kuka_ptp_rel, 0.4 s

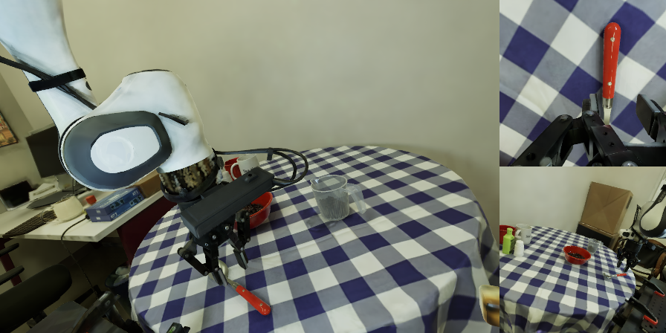R joints -19 14 -3 -163 -2 177 -90, 328 -124 57, 0 -1 -100, -94 33 -1, 43. Camera 88 -415 343, 77 57 -29, 50 -82 -30

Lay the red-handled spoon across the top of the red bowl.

PTP_REL {A1 -0.21, A2 5.10, A3 0.25, A4 1.64, A5 -0.04, A6 3.41, A7 0.14}
GRIP(42.4)
